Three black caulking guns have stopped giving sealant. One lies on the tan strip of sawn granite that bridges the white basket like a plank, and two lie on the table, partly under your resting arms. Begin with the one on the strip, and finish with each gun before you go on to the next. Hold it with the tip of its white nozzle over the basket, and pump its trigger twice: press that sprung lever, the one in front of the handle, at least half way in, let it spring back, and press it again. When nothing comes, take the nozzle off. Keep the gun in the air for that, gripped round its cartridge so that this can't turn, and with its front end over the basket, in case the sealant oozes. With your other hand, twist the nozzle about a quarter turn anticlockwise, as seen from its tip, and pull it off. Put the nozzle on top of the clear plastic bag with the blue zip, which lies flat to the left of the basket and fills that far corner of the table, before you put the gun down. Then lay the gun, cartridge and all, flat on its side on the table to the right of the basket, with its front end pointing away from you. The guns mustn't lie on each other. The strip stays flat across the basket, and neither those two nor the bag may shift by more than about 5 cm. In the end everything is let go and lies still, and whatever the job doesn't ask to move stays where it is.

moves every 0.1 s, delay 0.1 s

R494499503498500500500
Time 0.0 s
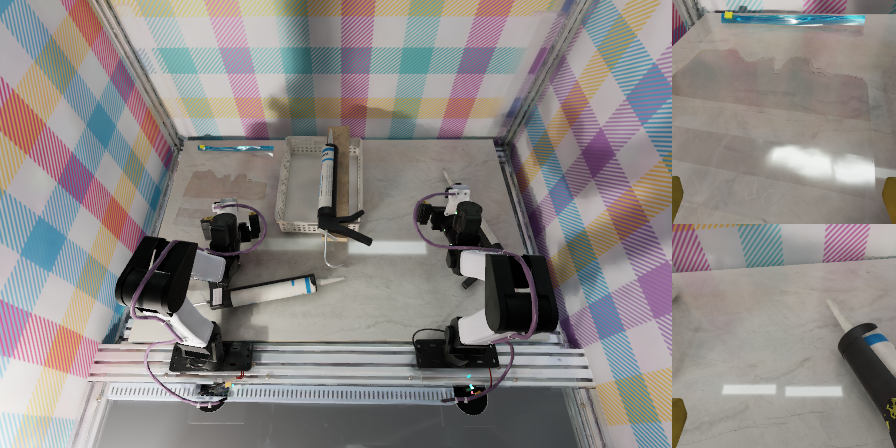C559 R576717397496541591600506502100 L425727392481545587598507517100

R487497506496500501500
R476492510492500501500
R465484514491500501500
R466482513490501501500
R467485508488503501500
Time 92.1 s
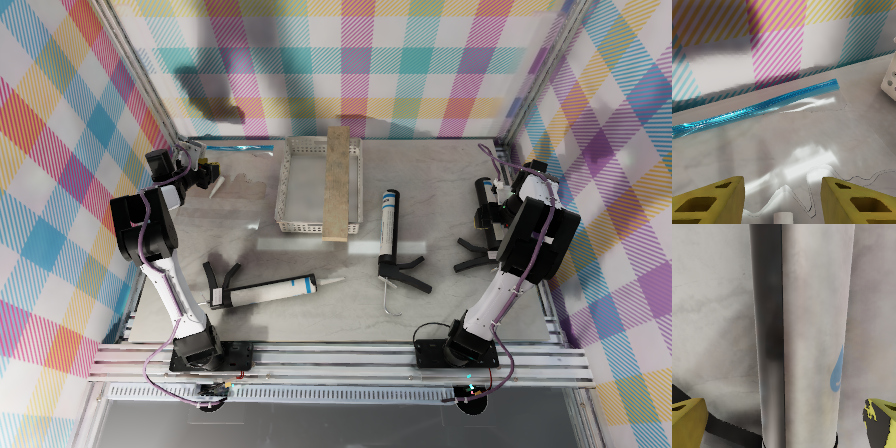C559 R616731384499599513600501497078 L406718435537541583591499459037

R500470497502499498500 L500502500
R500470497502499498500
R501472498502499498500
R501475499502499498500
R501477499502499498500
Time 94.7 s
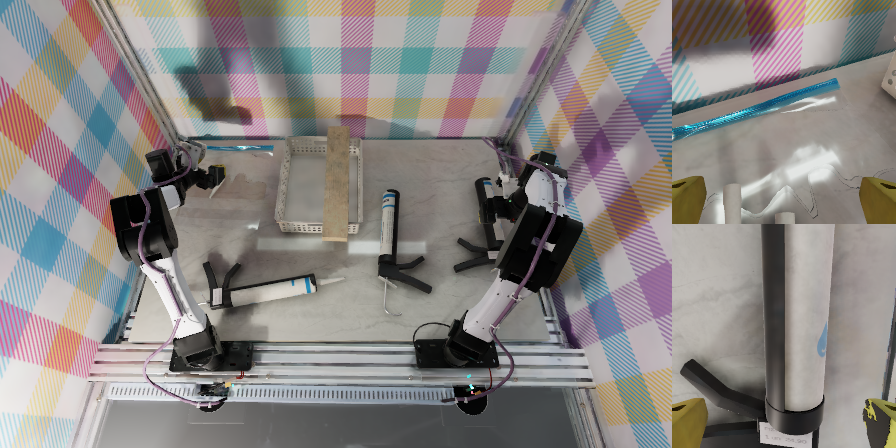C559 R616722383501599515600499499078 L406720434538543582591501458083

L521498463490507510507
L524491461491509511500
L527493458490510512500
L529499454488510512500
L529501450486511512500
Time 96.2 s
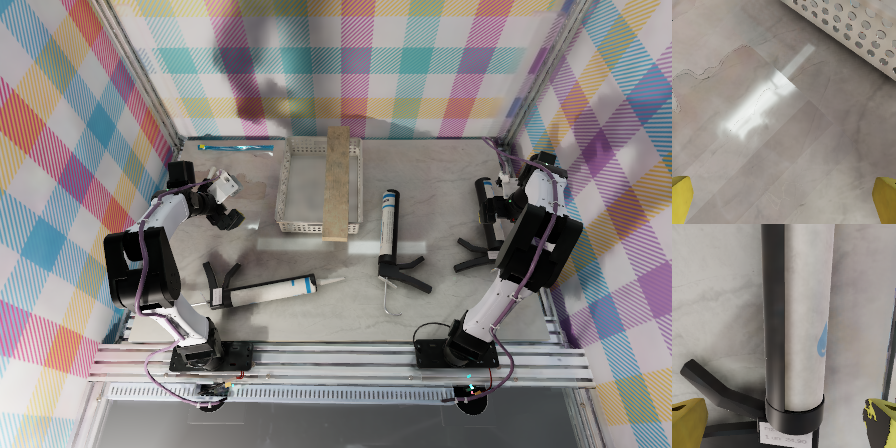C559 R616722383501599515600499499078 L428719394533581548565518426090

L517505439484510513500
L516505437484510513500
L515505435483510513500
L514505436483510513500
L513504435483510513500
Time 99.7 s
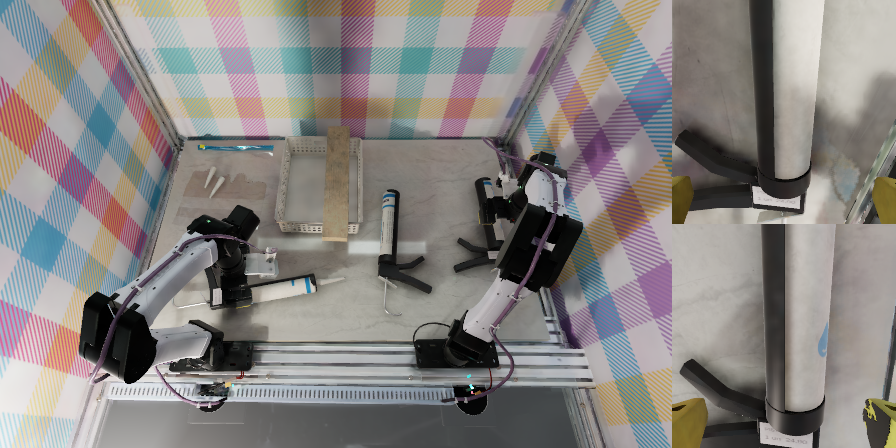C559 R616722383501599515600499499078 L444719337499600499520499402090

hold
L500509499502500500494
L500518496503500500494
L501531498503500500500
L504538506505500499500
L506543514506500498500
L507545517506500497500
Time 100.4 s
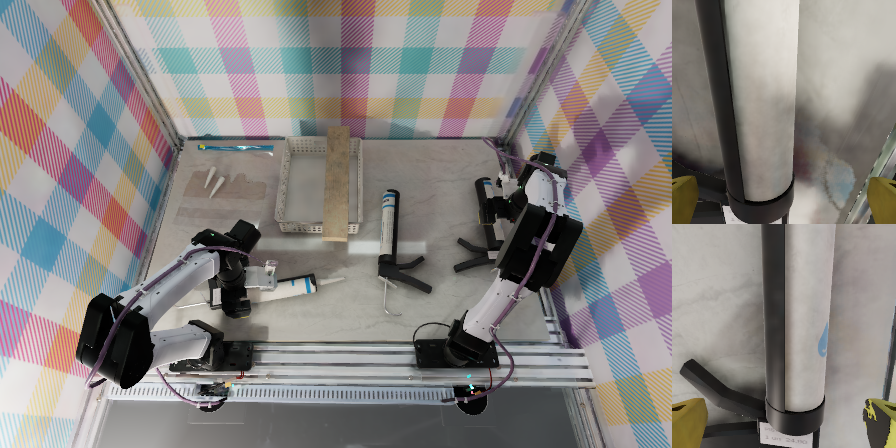C559 R616722383501599515600499499078 L442731331496600496519497402084

L508539519506500497500
L509533519507500497500
L509522517506500496500
L508515517506500497500
L507508515506500497460
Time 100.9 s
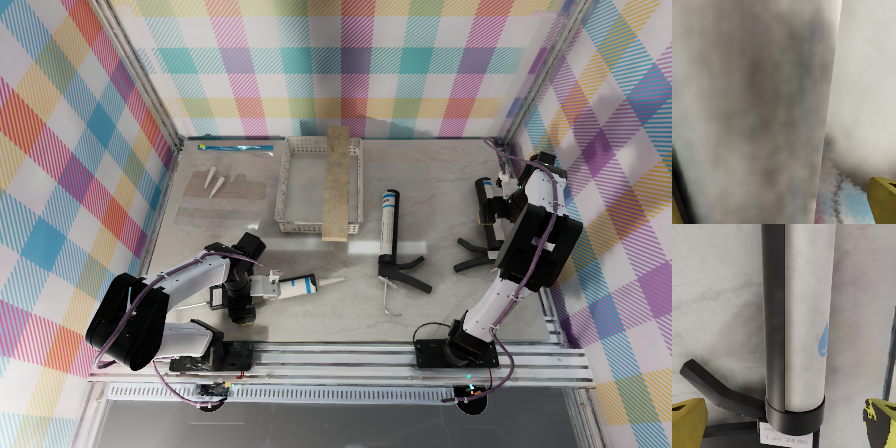C559 R616722383501599515600499499078 L442743333496600498519499402084

L506505512504500498460
L504504509503500498460
L503503506501500498460
L503503506501501498460
L503503506501501498460
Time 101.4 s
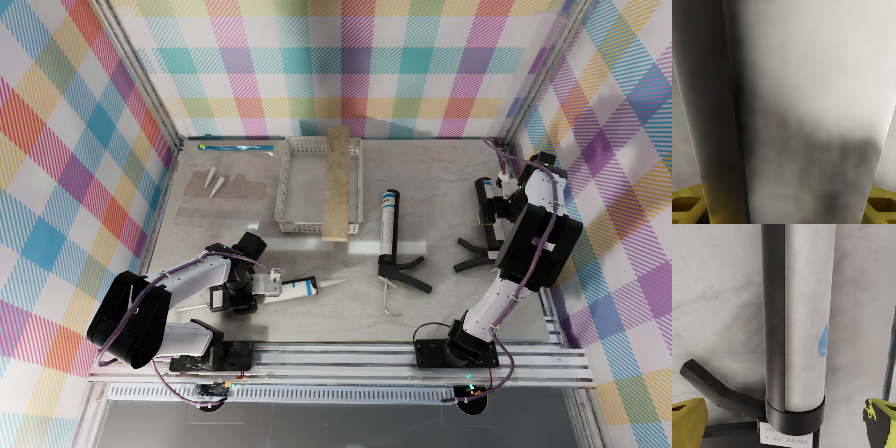C559 R616722383501599515600499499078 L443743335497600501520501402048

L504494505
L503485504
R497499500500501501512 L505474505501501497490
R493498500500501503512 L507462505500500496490
R479496499501501508507 L515451506500499490490
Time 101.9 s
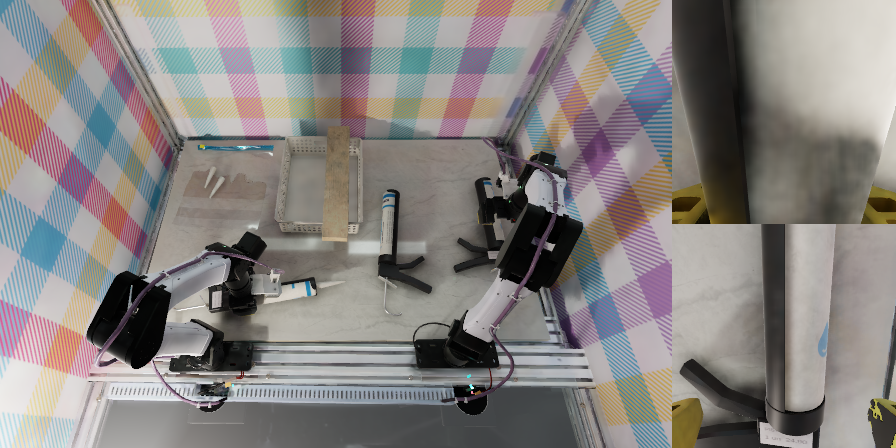C559 R616722383501599515600499499086 L442742334496600499519499402048

R467493499503501512500 L522445507499497485490
R464492499503501513500 L522454503498497484490
R457487499504501515500 L522454499495496483490
R454480499506502517500 L523451497494496482490
R449476497506502519500 L526444499494495480490
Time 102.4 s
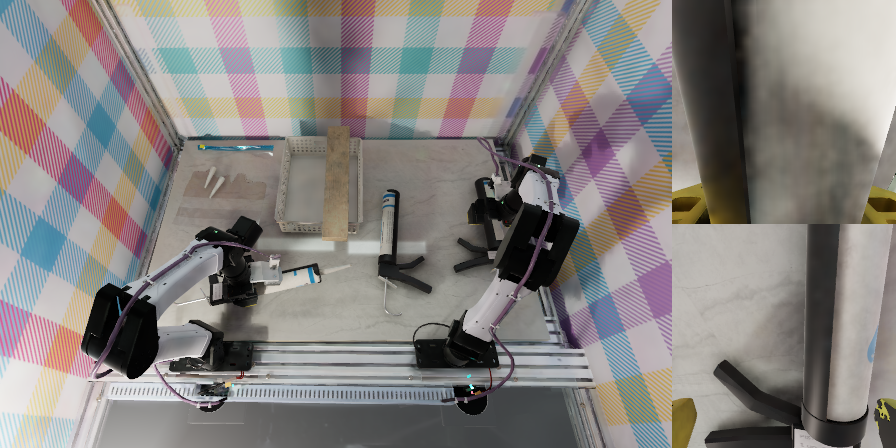C559 R608724383491599515600509498089 L447729335506600495522494403048

R446475496506502520500 L529441505495493478490
R445475496505502521500 L530441506495492478490
R444476494504502522500 L530443506493491478490
R445476495504502523500 L531447510492490478490
R445475494504502523500 L531449515491489478490
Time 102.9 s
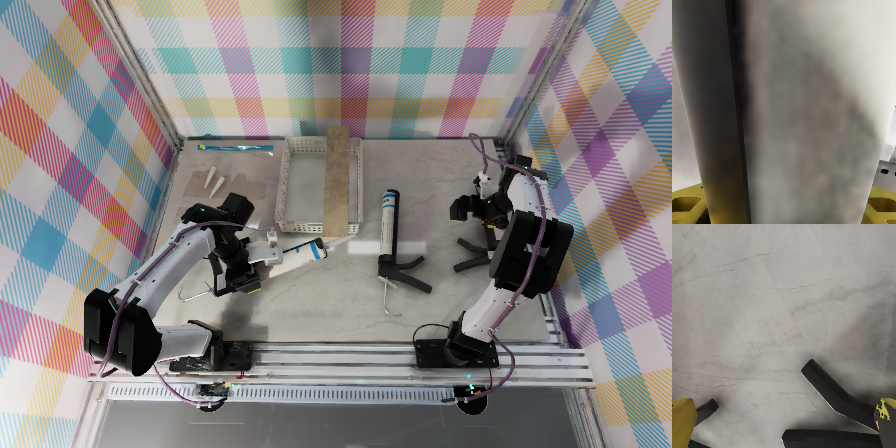C559 R590720383471594519595530497089 L454710339526596491529483406048

R448475495504502522500 L530451518492488479490
R448474497504502522500 L532451523493487478490
R448473499505502522500 L533452525493486478490
R454474501506501520500 L531455524494486479490
R453472502506501521500 L532456526493485478490
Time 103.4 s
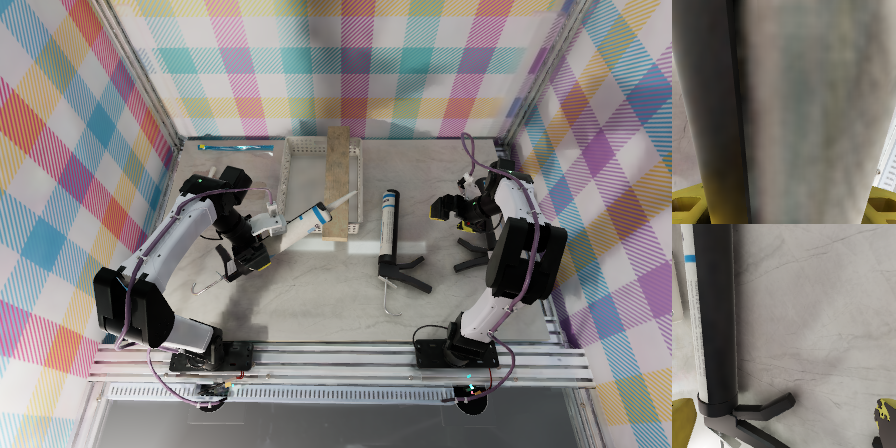C559 R574717381453586519587548495089 L460700348539591488538471412048

R451470503507501523500 L533455527493483477490
R458473503507501520500 L529459522494486479490
R456470502507501521500 L532458521494484478490
R455468503507501522500 L534455521493483477490
R463470503507500519500 L530458518496486479490
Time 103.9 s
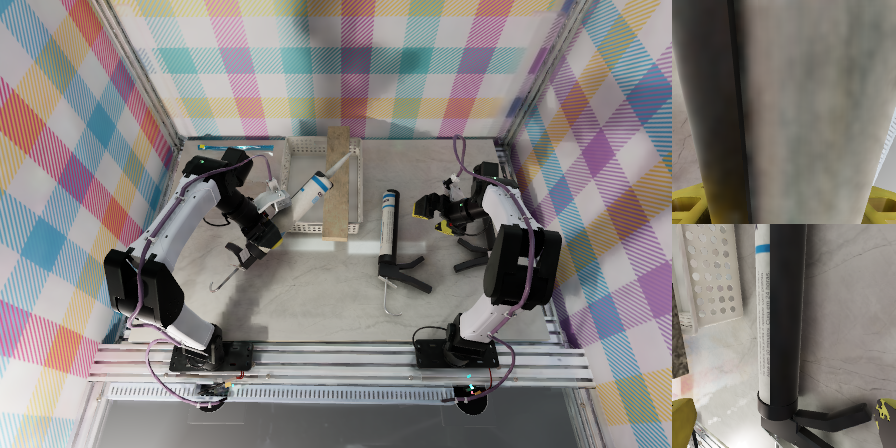C559 R559714380437574521575566494089 L467693356553584488552456427048

R461467502507500520500 L533456517495486478490
R458465502507500522500 L536454515495484476490
R452462499506498525500 L541450514493482474490
R450458499506497527500 L545447512493482473490
R452455500506497527500 L547447507493483472490
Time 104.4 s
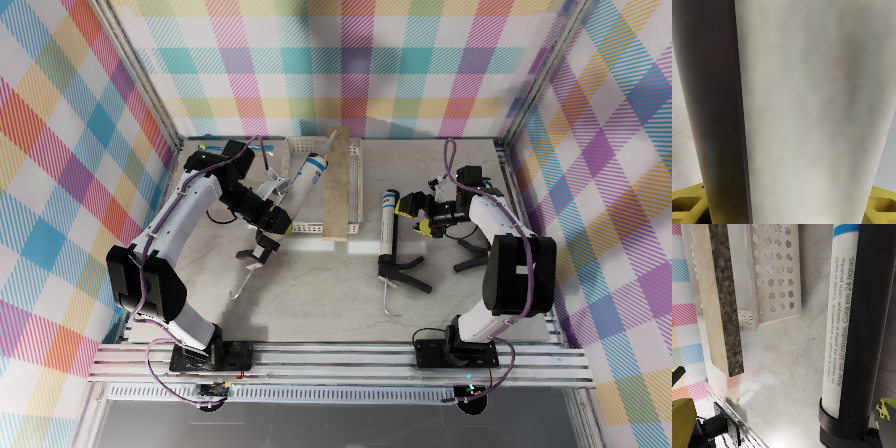C559 R544710379423560522560580494089 L474689360564576490562441449048

R454453500506496527500 L546446503493483471490
R455450500506495527500 L544450501493483470490
R457448500507495527500 L542452500494483470490
R460447498506494527500 L543456506495484470490
R462445497507493526500 L543458513497485469490
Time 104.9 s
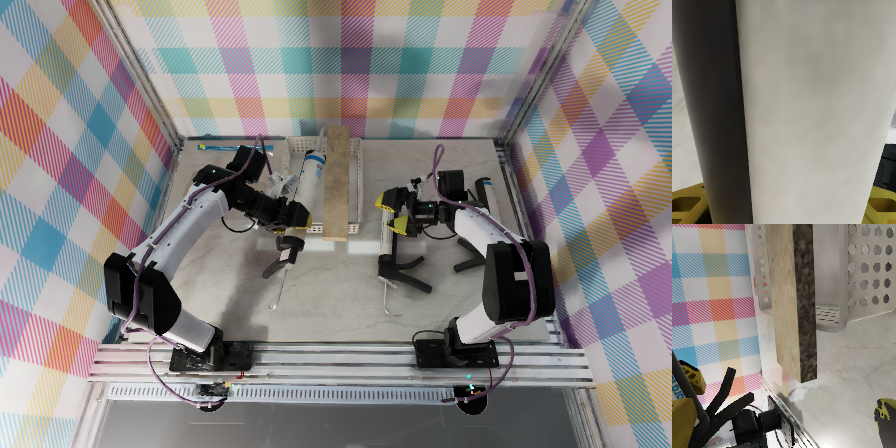C559 R529703379410538521537592492089 L485688358576565495563425481048

R474450499508493520500 L535455515503491473490
R477450497508493518500 L532455518505492473490
R480454494507493517500 L531452519508493473490
R480459491506492515500 L530454517509494474490
R482463489506492514500 L528453514510496475490
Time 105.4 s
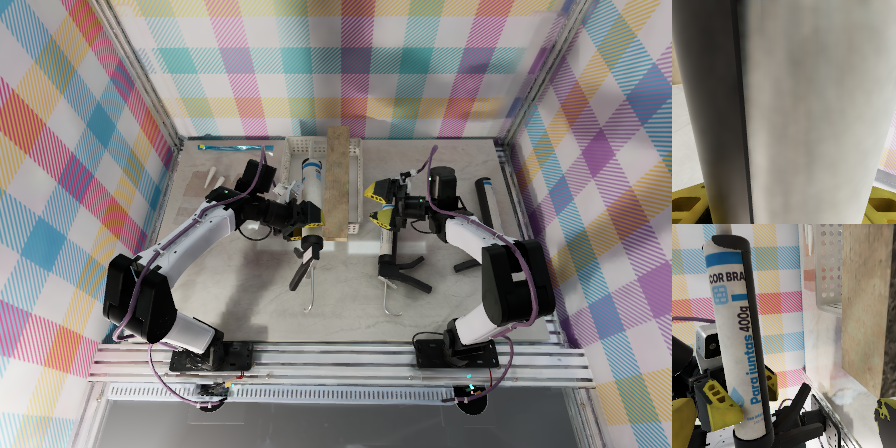C559 R520693379404520519519598494089 L492695362583556503556417506048

R486465490506492512500 L526449514512497475490
R488471490505493510500 L523447514515499476490
R490475490505493509500 L521447513516500477490
R490479490505493508500 L520446512517501478490
R492483491504494506500 L519445510518502480490
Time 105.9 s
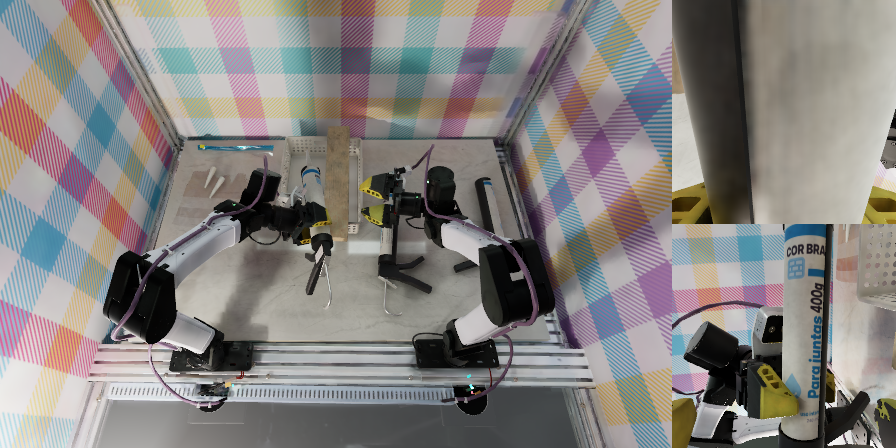C559 R517686378402510516509599495089 L496697364587549508547414518048

R493483490504494506500 L518446509517503481490
R493482489505494506500 L518447509517502481490
R493484489505494505500 L516448509518502482490
R494486491505495504500 L515449508518503483490
R496488492505495503500 L514447508519504484490
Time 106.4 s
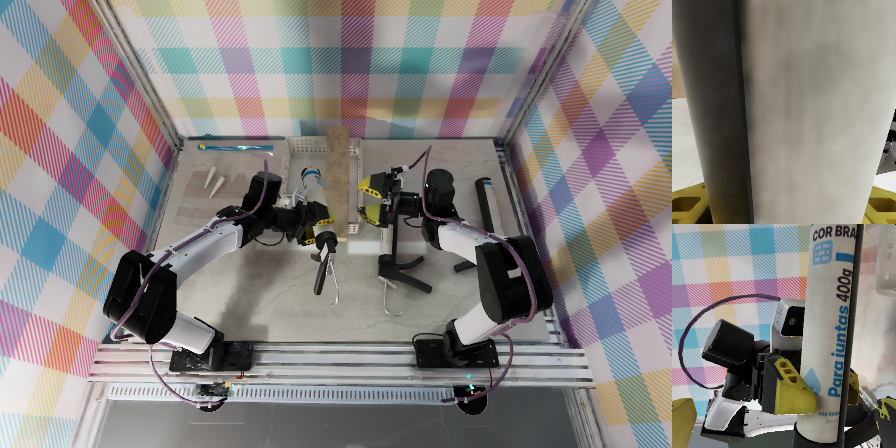C559 R515684377401505514504600495089 L498698364589545510542412523048

R497490493505496502500 L513446508520505485490
R497492493504496502500 L513447507521505485490
R497492493504496502500 L512448507520505486490
R498493494504497501500 L512449506520505486490
R499495496503498501500 L510453506518505487490
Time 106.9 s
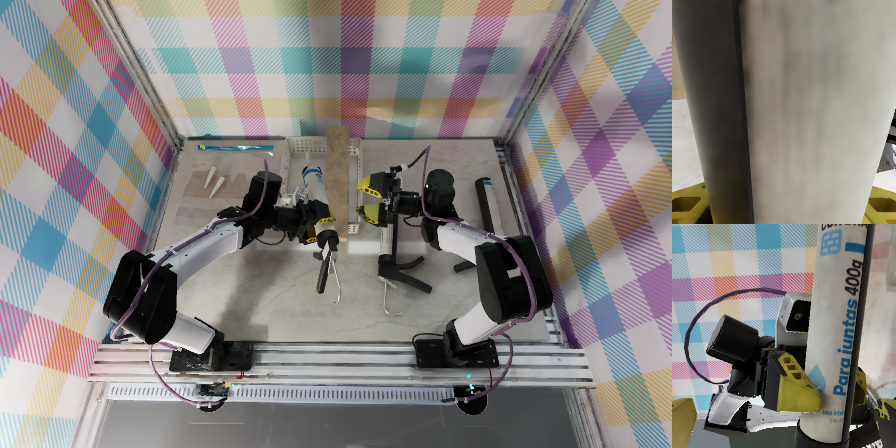C559 R514682376401503511503600498089 L499695365590542511539410520048

R499497497 L509458506517504489490
R500497498 L507466508514502491490
L505476508511501494490
L503486507508499497490
L501494506505499499490
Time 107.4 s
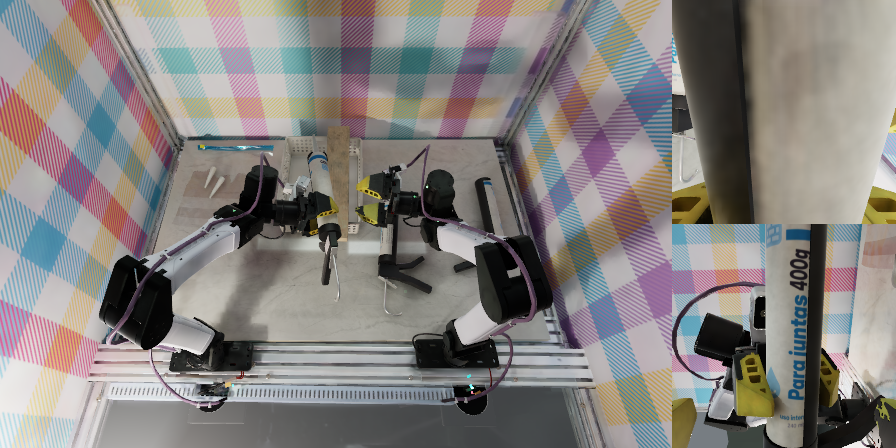C559 R514682375401502510502600499089 L501685366594532511531405507048

L500498504503499500490
L500500503
L500500503
L500501503
L499501503
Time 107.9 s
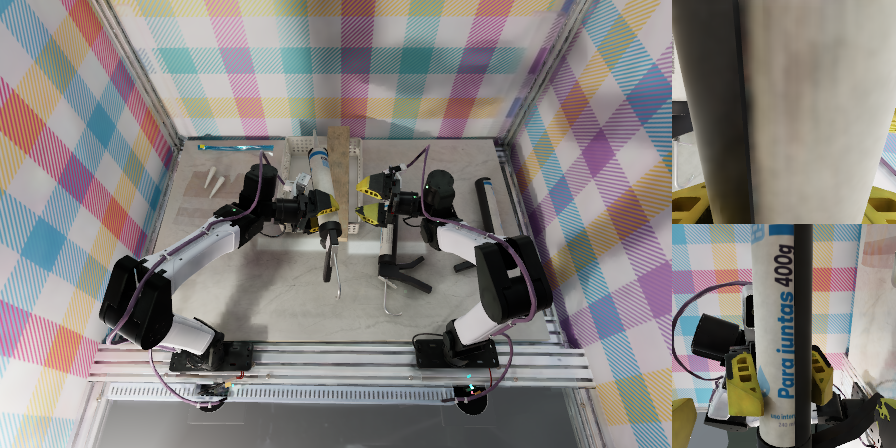C559 R514682375401502510502600499089 L501684366594530512530405505048

L499502503
L499502502
L499502502
L499502502
L499502501
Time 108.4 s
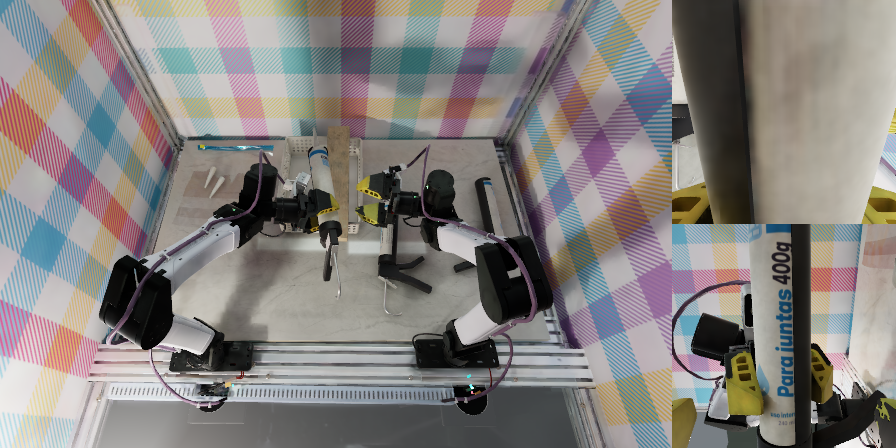C559 R514681375401502510502600500089 L501684367594531513530405504048

hold
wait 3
R491501504501500501500
R481501506502501502500
R467501507
R458502512
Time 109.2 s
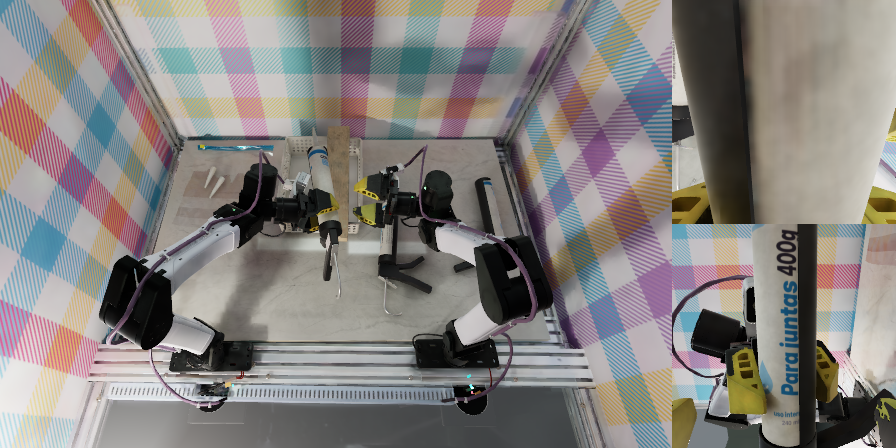C559 R511681373400502508502600500089 L501684367594531513530405504048

R468500515502503501500
R467495519503504501500
R464494520503505501500
R468497517502504501500
R470501515501504500500
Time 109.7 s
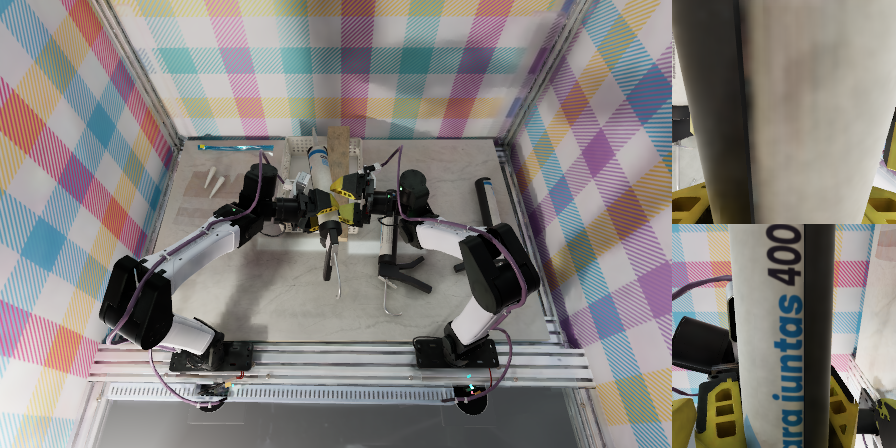C559 R496681374400501506501600501089 L501684367594531513530405504048

R474503517501505500500
R476502515501504500500
R480503512
R487504510501502499460
R490505509501501499460
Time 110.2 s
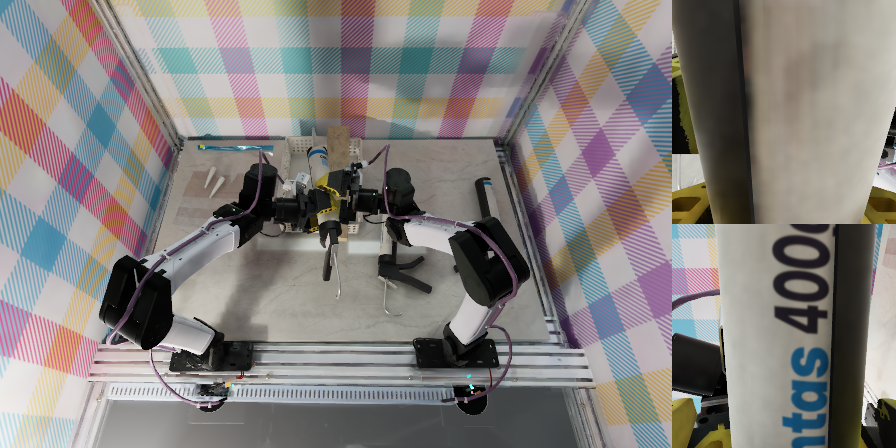C559 R491679377400499510500600502073 L501685367594532513532405506048

R491508507500501498460 L501498500
R491509507499501498460 L502498500
R491509507499501498460 L502498500
R491509507 L502498500501500499531
R492509506 L502498500501501499531
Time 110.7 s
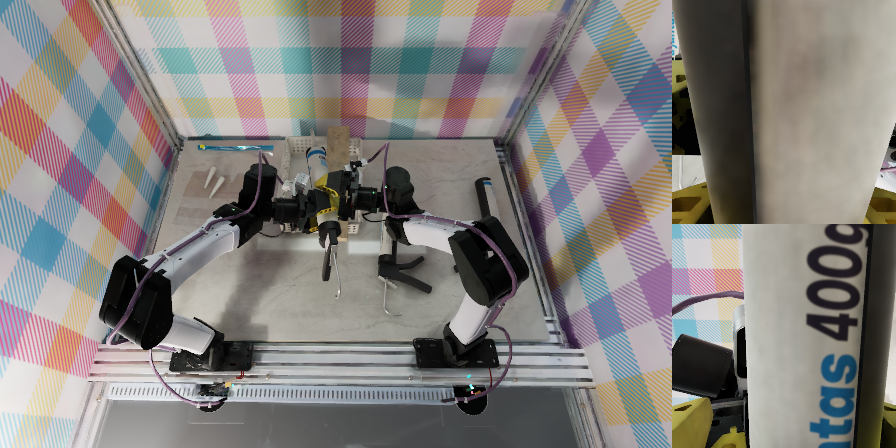C559 R490679377400499509499600503073 L500685367594532514531405506049

R494509504 L503498498501501499527
R493518499496499497460 L507493497504503497500
R493518498495499496460 L507493496504503497500
R494518498495499497460 L507493496504503497500
R494518497495498496490 L507493496504504497500
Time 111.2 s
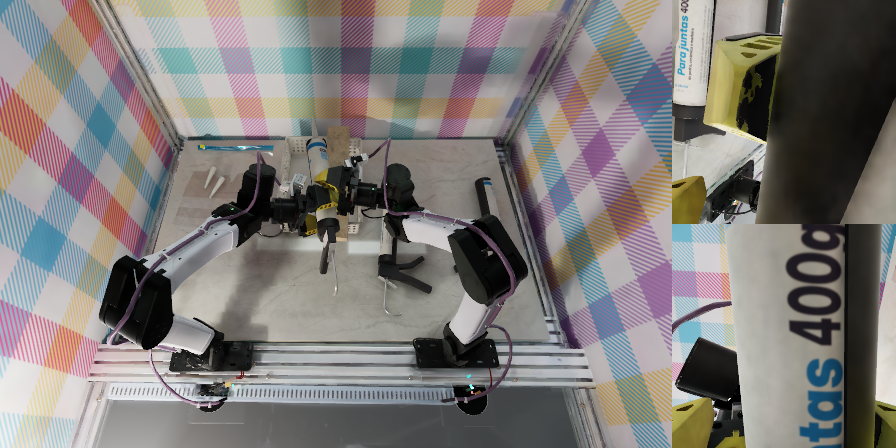C559 R490677379401497512498600507071 L499686368593534515533406510076

R494518497495498496490 L499490495504504497500
R493518497495498496490 L490488493504504497500
R494518497495498496490 L477484491504504497500
R494518497495498496490 L465480489505504497500
R497516498496499497490 L462479486510505497523
R504516501495499497490 L461478488515505497523
R509517504495500497490 L461474491524505496514
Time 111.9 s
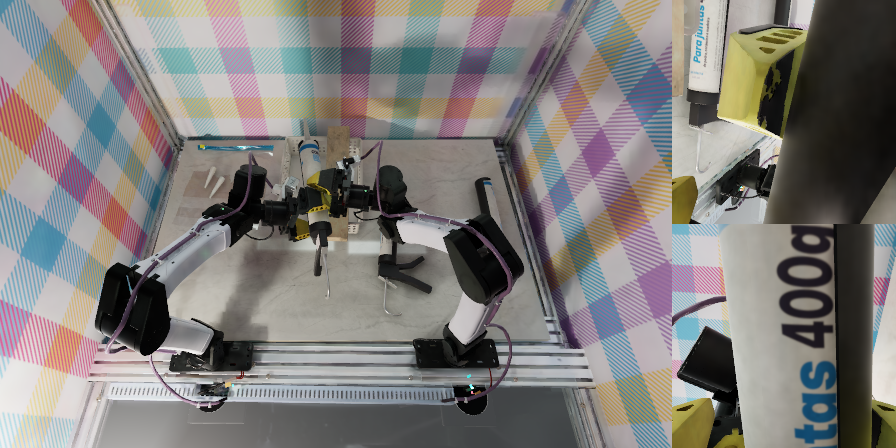C559 R485678377400499510499600505062 L493686365593535512534406508092

R511506505499501499460 L461481491526505497500
R509480503506501504460 L467509487518506502500
R504462501512500508460 L469531487511504506500
R499454499515499511460 L473547486505503509500
R498454498515499511490 L476555484502502509500
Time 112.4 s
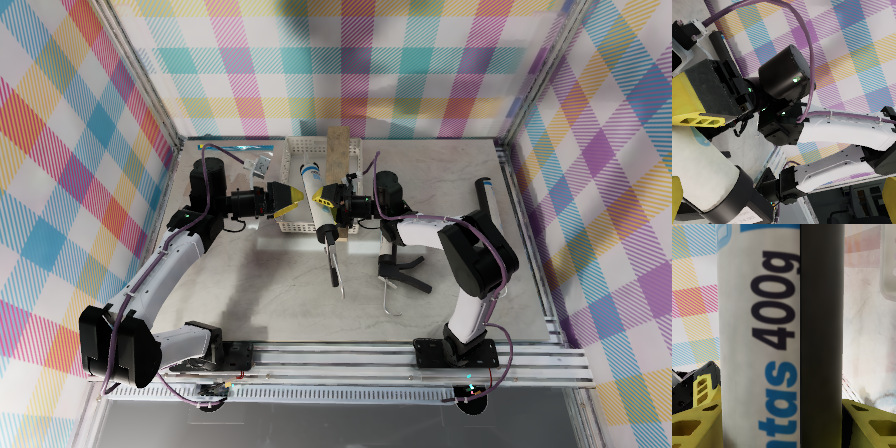C559 R488694379401512511511599488049 L481667364597517519524414455100

R499455498515499510490 L479555484502502509500
R499457499514499510490 L481555483501502509500
R499462499513499509490 L484554484502502509500
R498472501510499507490 L486555484502501509500
R499484502506500504490 L488557484501501509500
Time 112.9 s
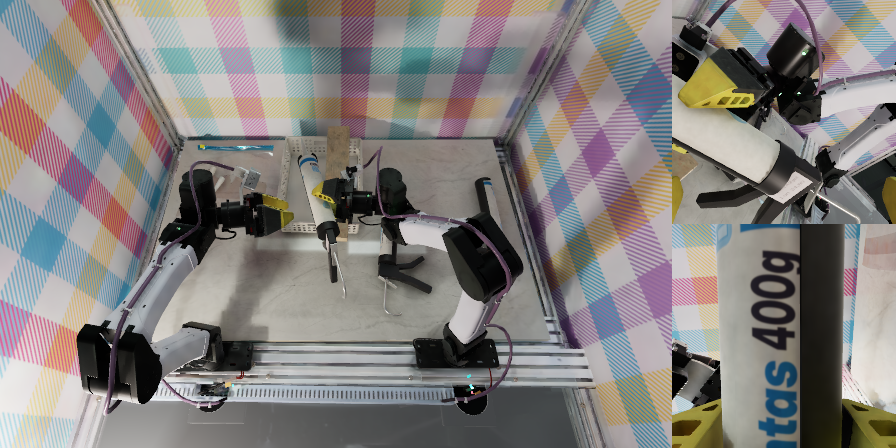C559 R488684378401504510503600499049 L476670358597515519524438425100

R500494502503501502490 L489557485501501509500
L490557485501501509500
R500502502 L490558485501501509500
R500503502 L491557485502501509500
R500504502 L492557485502501509500
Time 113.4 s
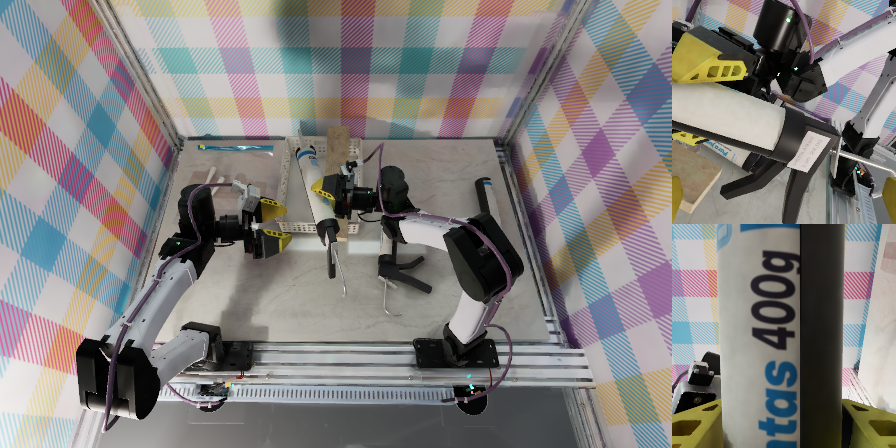C559 R488681378400501509501600502049 L476674353597514518522464409100

R500504502 L494557485501501509500
R500504502 L496557485501501509500
R500504501 L498557486501501509500
R500504501 L501557486501501510500
R501504501 L503556487500501510500
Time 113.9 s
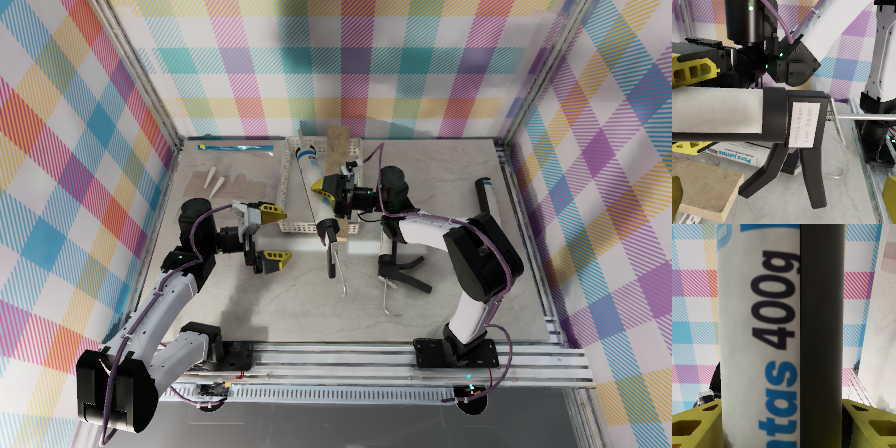C559 R488681378400501509501600502049 L476679347598512516516501401100

R501504501 L502555491498499511500
R500504501 L500554495493497510500
R500503501 L499554497490496511500
R500503501 L499555498488495511500
R501503501 L499555498487495511500
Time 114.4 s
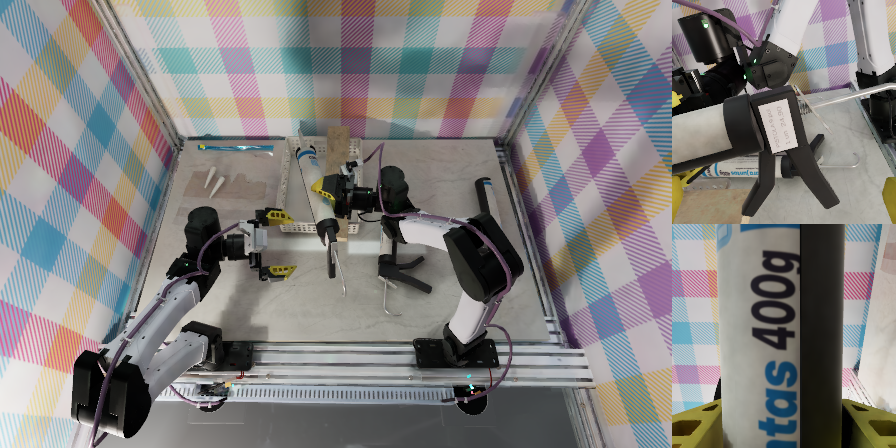C559 R488681378400501510501600502049 L480680344599511513510525404100

R500503500 L498556498485494511500
R500503500 L497555499483494511500
R500503500 L496555499482493511500
R500503500 L495555501479493510500
R500503500 L494555501477493510500
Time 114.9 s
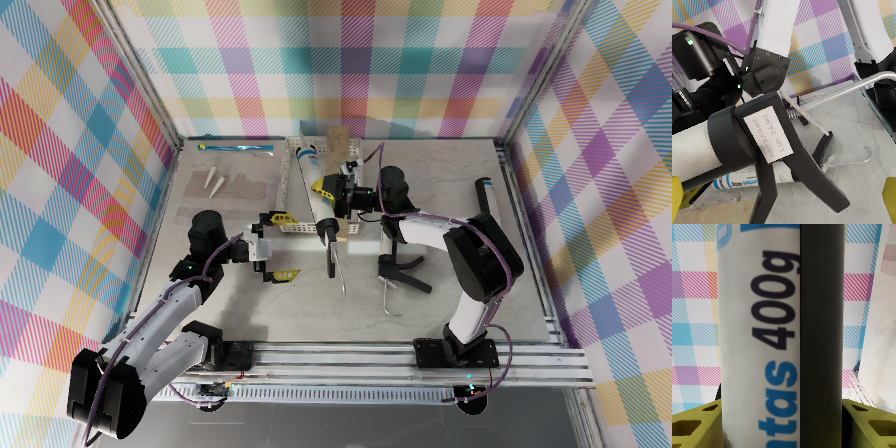C559 R488681378401501510501600502049 L482680342599510512507539408100

R500503500 L493555502475492510500
R500503500 L493555502473492510500
R500503500 L493555502473492510500
R500503499 L493555502472492510500
R500503500 L493550501474493510500
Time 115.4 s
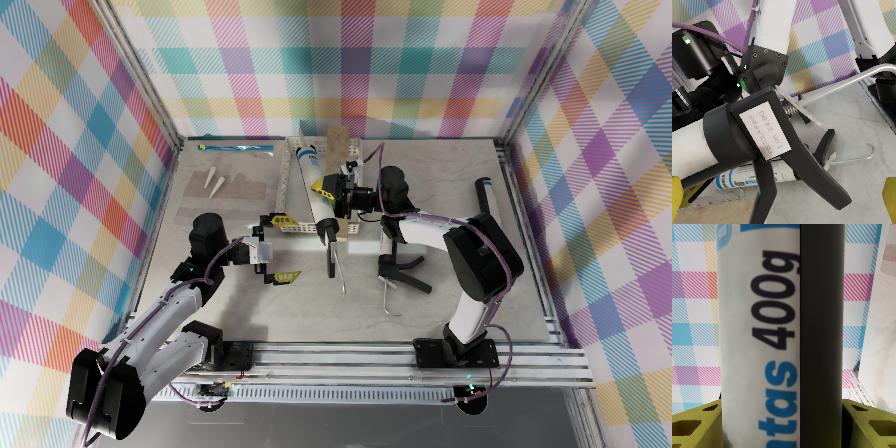C559 R488681378401501510501600502049 L482684343598512514509539408100

R500503500 L494541500476495508500
R500503500 L495531497479497507500
R500503500 L496524495483499505500
R500502500 L497518495486499504500
L498514495489500503500
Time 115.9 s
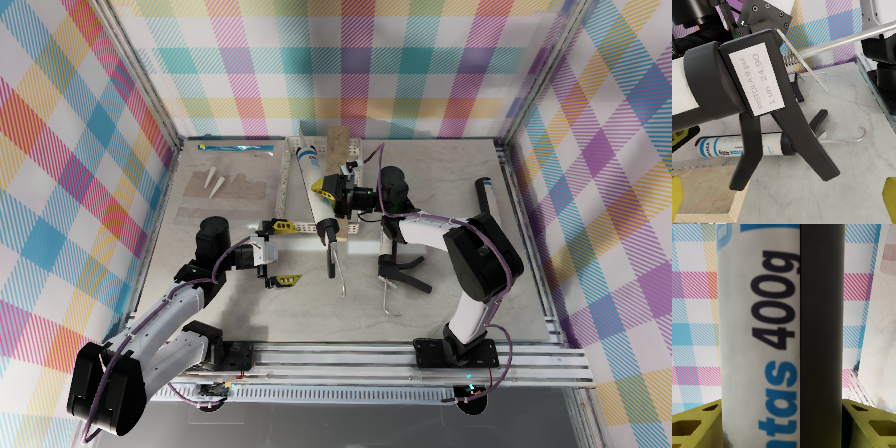C559 R488682378401501510501600502049 L481691344597519517511527404100

L498511495491500502500
L499509496494501502500
L499505497496501501500
L500502497
L500499498
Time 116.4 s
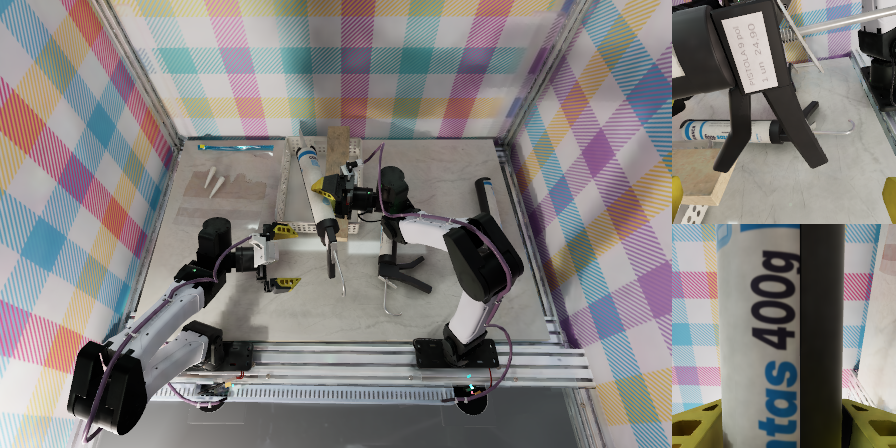C559 R488682378401501510501600502049 L480694343596523515511519402100

L501498499
L501497499
L501497499
L501497499
L501497499
L501497499
L501497499
L500497499
L500498500
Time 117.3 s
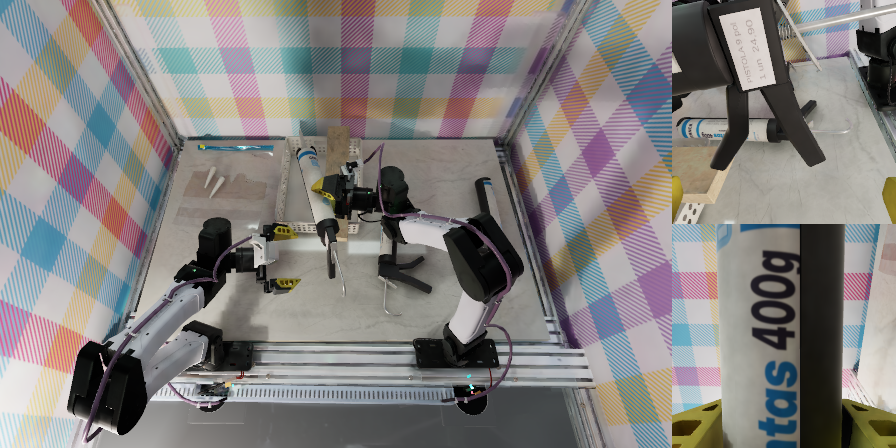C559 R488682378401501510502600502049 L480694342596523515511518402100

L500498500
L500498501
L500498501
L510502510499494498500
L520506519496488496500
L528510524496485495500
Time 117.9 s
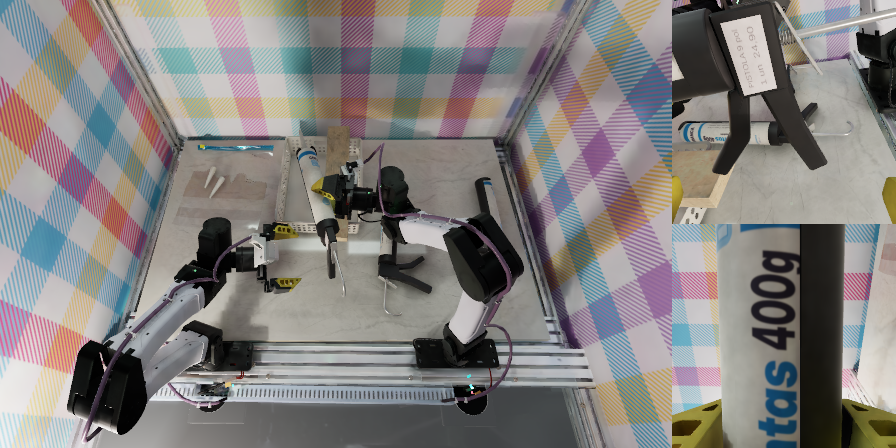C559 R488682378401501510502600502049 L483694343597521515511519403100

L531509527497484494500
L524501524502487494500
L518491517507491495500
L513489514507493495500
L513492512505494497500
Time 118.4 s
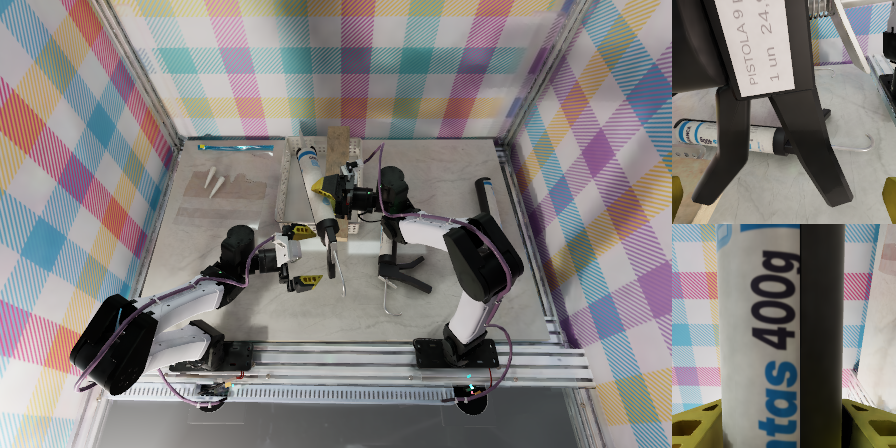C559 R488682378401501510502600502049 L492699347596518521518518403100

L514497513502495498500
L516497513501495498500
L517494513502495498500
L517490513502495497500
L513492510498497496500
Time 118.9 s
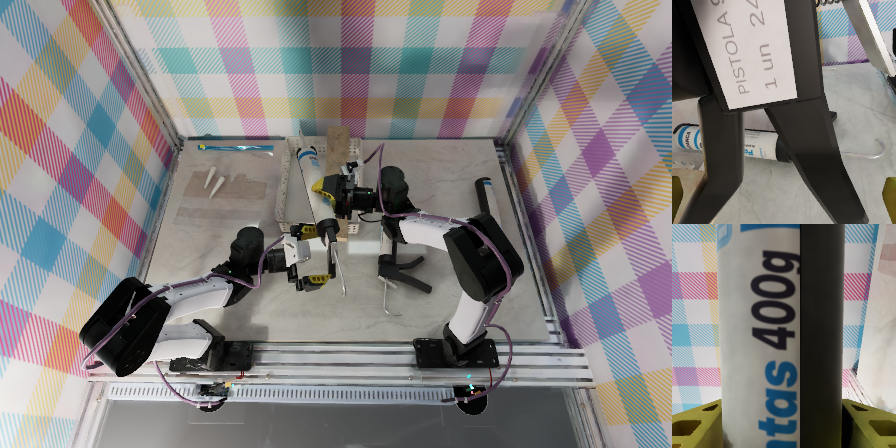C559 R488682378401502510502600501049 L497701348596519522519518403100

L508495509493497495500
L505498507489498495500
L504499505486499494500
L503503506485499494500
L502507506484498495500
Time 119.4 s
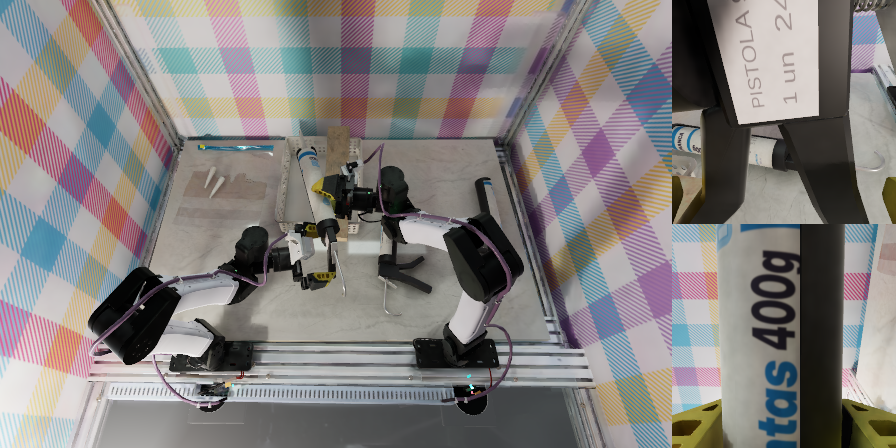C559 R488682378401502510502600501049 L499702349596516521520508402100

L501508503485498496466
R500498500 L501508500487497497466
R500497500 L501508496485497498463
L501505496487496497479
R500502499497500500490 L501504496486494497472
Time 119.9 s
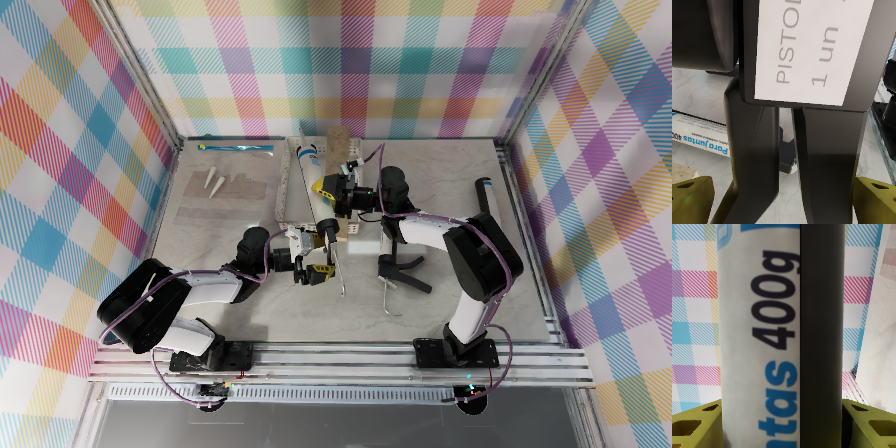C559 R488681379401500510501600505049 L500704348597516517519489402061

R500503499496500499490 L501504497485493497479
R500502499497500499490 L500503500488493498479
L498503503492493499484
L498503505494493500484
R500497500 L498504506495493500484
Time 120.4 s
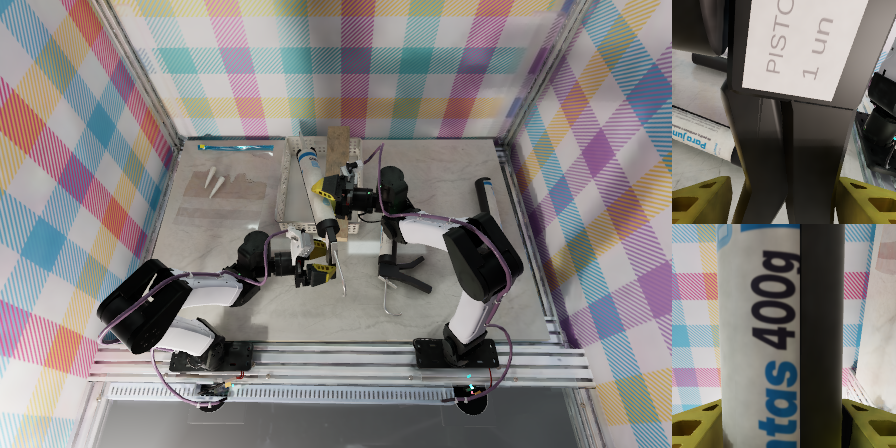C559 R488683378401502510502600500049 L500704346598515515518479404050

R500497500 L498504506496493501490
R500497500 L497505510501494502530
R500496500 L496506513506494503530
R500496500503500501490 L496507513510496504532
R500489501509500503490 L496513509508500506509
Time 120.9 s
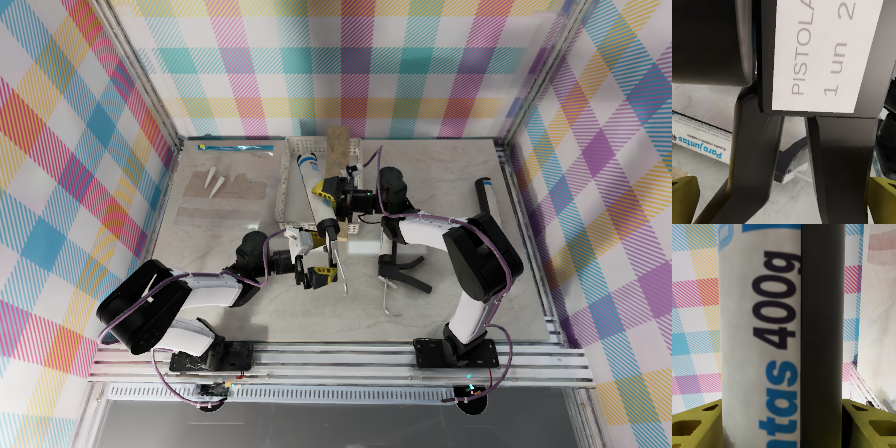C559 R488685378401505509504600493049 L500702348597512521523487403086

R500489501509501503490 L497514509510501507511
R500489502509501503490 L498515509509502508506
R501493502506501502490 L499514506506502507505
R501497501 L500511503504502506500
L501511500501503505500
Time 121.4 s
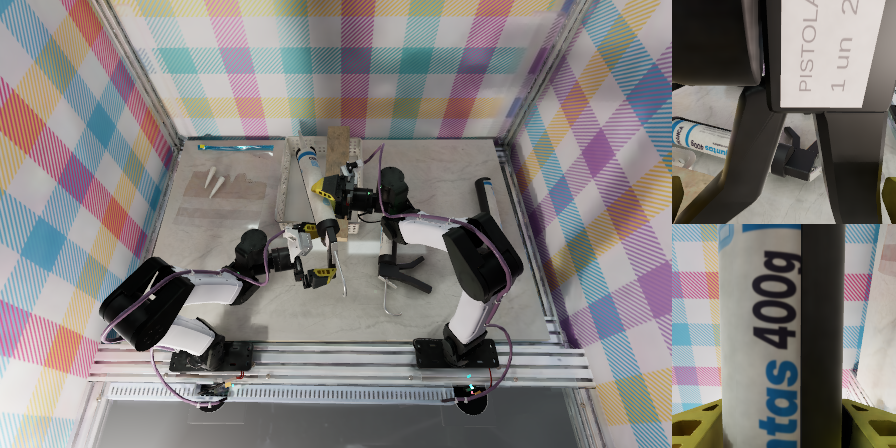C559 R488682378401501510501600503049 L499702351596512525524502403100

L502510500499503504500
L502510500498503504500
L502510498493502502466
L503509494488502501466
R500502499496499499490 L503506492485501499461
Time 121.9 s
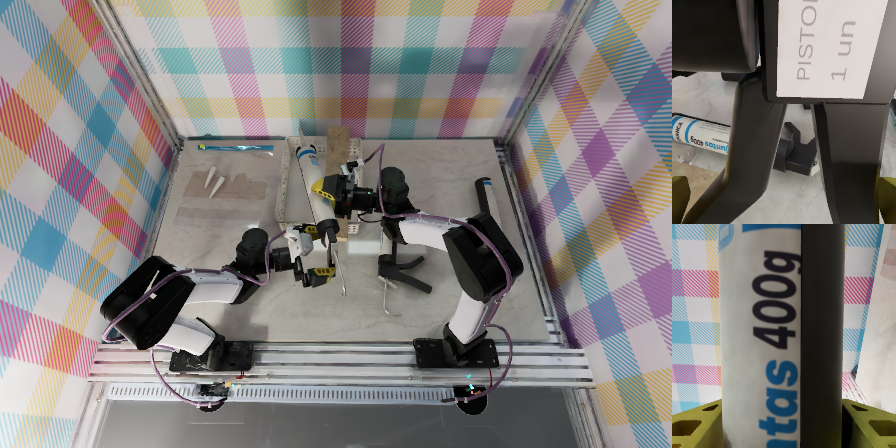C559 R488681379401500511500600507049 L499704351596515523524498403083

R499508498491498498490 L503500492487499497479
R499508498490498498490 L503498492486498497472
R499507498491498498490 L502496492487497496480
R499505498492498498490 L500496494492497497486
R498503497495498499490 L499496498496496498483
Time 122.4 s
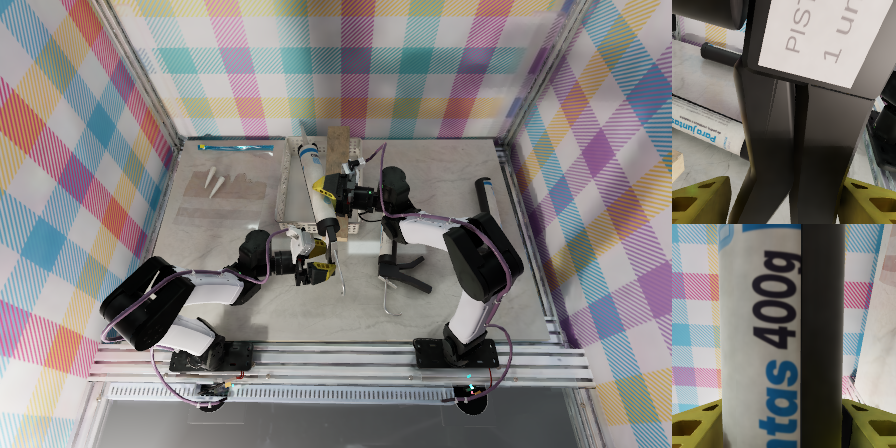C559 R489682379401501512502600503049 L500706347597517518521476405051

R498500497 L499497500499496499483
R499498497 L498497502501496499483
R498497497 L498498503502496499490
R499497497 L498498503503496499490
R499497497 L498498503503496500490
